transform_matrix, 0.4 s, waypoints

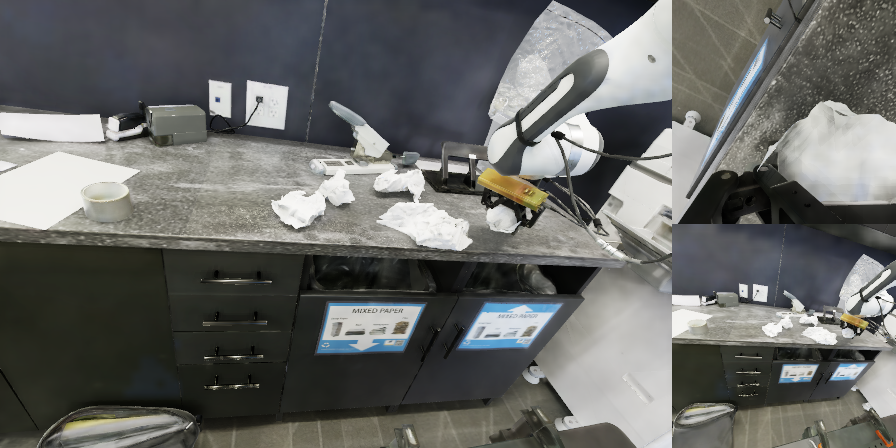R 638 -278 53, 12 -22 -97, 86 51 -1, 68. Camera 34 353 432, 80 -25 -54, -18 -97 18
matrix: -0.498 0.858 0.122 0.638 0.829 0.513 -0.222 -0.278 -0.253 -0.009 -0.967 0.053; gripper: 0.068

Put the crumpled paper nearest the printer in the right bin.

matrix: -0.636 0.706 0.311 0.511 0.738 0.674 -0.023 -0.305 -0.226 0.215 -0.950 0.135; gripper: 0.028
